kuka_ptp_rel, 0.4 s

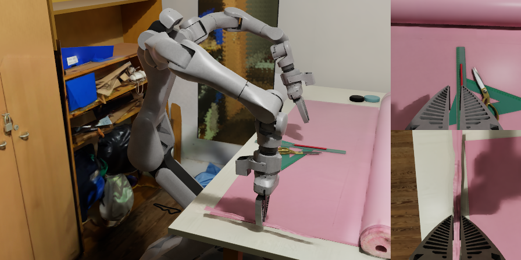R joints 48 -65 -148 -78 -37 60 29, 288 -464 41, -4 1 -100, 24 97 0, 14. L joints -51 73 132 -111 -131 44 39, 408 311 138, 39 -4 -92, -11 -99 0, 23. Base. Camera 389 -1768 820, -22 91 -34, 97 24 0

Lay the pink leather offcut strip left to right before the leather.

R: PTP_REL {A1 7.26, A2 -5.05, A3 -6.14, A4 -16.25, A5 27.02, A6 -25.85, A7 25.67}
R: GRIP(10.6)
L: GRIP(23.9)
